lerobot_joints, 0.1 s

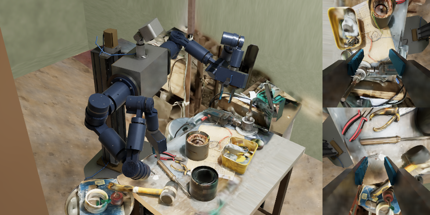R joints 162 -70 47 128 98 -125 -132, 320 -304 131, 3 12 -99, 83 -56 -5, 32. L joints -159 -99 127 -84 -64 120 26, 497 139 240, -6 -34 -94, -99 17 0, 51. Torso joints 448. Base. Head 5 58. Camera 940 -1459 1295, -38 73 -56, 89 46 0
{"right_j1.pos": 162.5, "right_j2.pos": -70.2, "right_j3.pos": 46.9, "right_j4.pos": 128.4, "right_j5.pos": 98.5, "right_j6.pos": -125.4, "right_j7.pos": -132.2, "right_grip.pos": 35, "left_j1.pos": -159.4, "left_j2.pos": -98.7, "left_j3.pos": 127.1, "left_j4.pos": -84.3, "left_j5.pos": -64.2, "left_j6.pos": 120.1, "left_j7.pos": 26.4, "left_grip.pos": 55, "t1.pos": 447.7, "forward.pos": 0.0, "left.pos": 0.0, "turn_left.pos": 0.0, "pan.pos": 4.9, "tilt.pos": 58.0}

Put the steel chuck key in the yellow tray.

{"right_j1.pos": 161.4, "right_j2.pos": -70.1, "right_j3.pos": 46.4, "right_j4.pos": 129.7, "right_j5.pos": 99.1, "right_j6.pos": -125.5, "right_j7.pos": -131.6, "right_grip.pos": 43, "left_j1.pos": -159.4, "left_j2.pos": -98.7, "left_j3.pos": 127.1, "left_j4.pos": -84.3, "left_j5.pos": -64.2, "left_j6.pos": 120.1, "left_j7.pos": 26.4, "left_grip.pos": 55, "t1.pos": 447.7, "forward.pos": 0.0, "left.pos": 0.0, "turn_left.pos": 0.0, "pan.pos": 4.9, "tilt.pos": 58.0}
